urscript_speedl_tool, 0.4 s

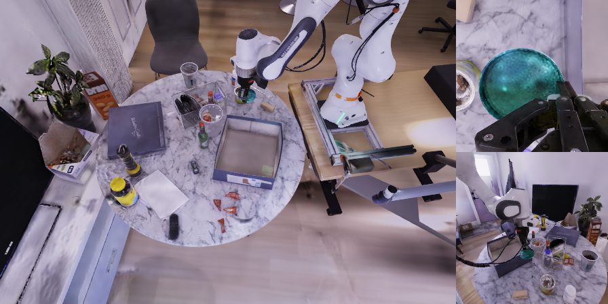R 83 943 883, 2 100 -1, -30 0 -95, 2. Camera 1136, 0 85 53, 100 0 0

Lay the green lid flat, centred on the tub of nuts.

speedl(in_tool([-0.071, -0.213, 0.089, -0.01, -0.01, -0.09]), a=5)
rq_move(255)
